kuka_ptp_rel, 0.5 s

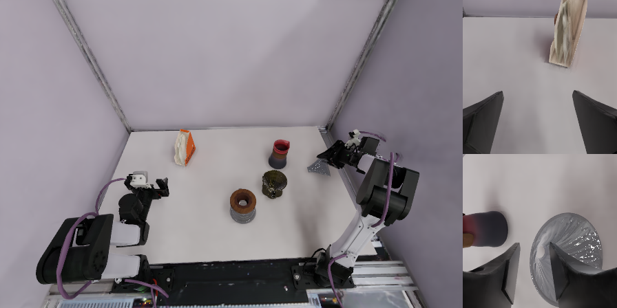R joints -29 113 74 -7 -42 14, 463 -426 88, 78 33 -53, -11 -76 -64, 37. L joints 4 81 6 73 6 -1, 340 315 113, 100 -2 -4, -2 -100 3, 86. Camera -118 1 808, 65 0 -76, -2 -100 -1

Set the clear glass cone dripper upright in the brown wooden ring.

R: PTP_REL {A1 0.04, A2 0.08, A3 -0.01, A4 0.18, A5 0.26, A6 0.10}
R: GRIP(0.0)
